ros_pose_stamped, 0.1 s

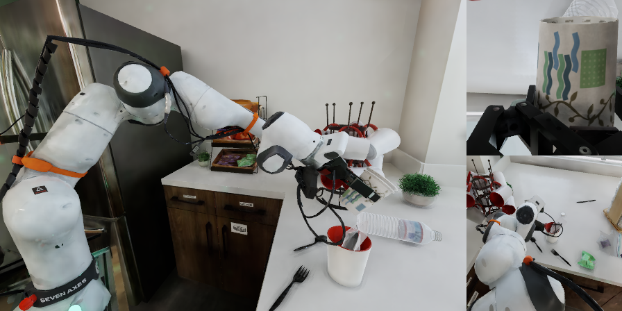R 717 -385 165, 59 -52 -62, 68 74 3, 79. Camera 130 -565 426, 56 79 -27, 81 -59 -5
pose: {position: {x: 0.7172, y: -0.3851, z: 0.1652}, orientation: {x: 0.332, y: 0.836, z: -0.147, w: 0.411}}
gripper: {position: 0.0789}

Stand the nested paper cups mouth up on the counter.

pose: {position: {x: 0.6990, y: -0.3747, z: 0.1435}, orientation: {x: 0.367, y: 0.791, z: -0.209, w: 0.443}}
gripper: {position: 0.0798}
